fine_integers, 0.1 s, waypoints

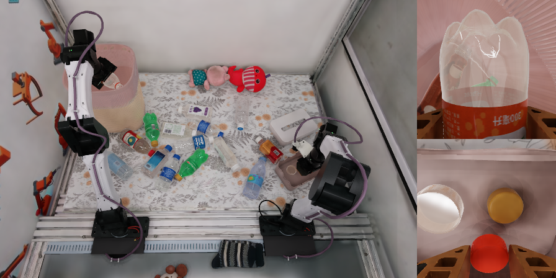R 213 -415 40, 2 -5 -100, 44 -89 5, 29. L 527 386 231, 49 6 -87, 71 -61 36, 55. Camera -167 4 958, 49 -2 -87, -1 -100 2
21256,-41496,3995,30071,7031,166,2941,52700,38573,23146,25741,12960,7140,5469

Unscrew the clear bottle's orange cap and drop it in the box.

20477,-40886,3347,30598,7167,-179,2558,51631,38869,12589,30386,6707,4878,5102
